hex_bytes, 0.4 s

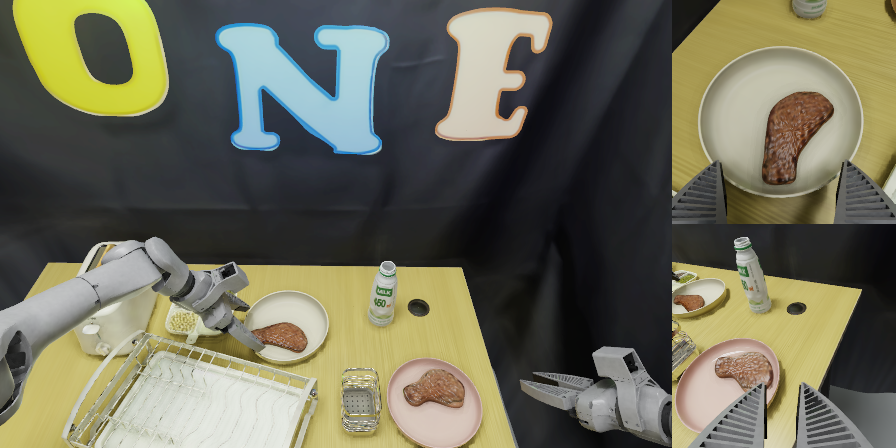R 413 799 450, -45 66 60, 86 13 49, 30. L -169 897 635, 45 87 21, 41 1 -91, 110. Camera 963, 2 66 75, 100 -3 0

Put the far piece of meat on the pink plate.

800800800800800800BC17D77FF9DE80B7637DD491
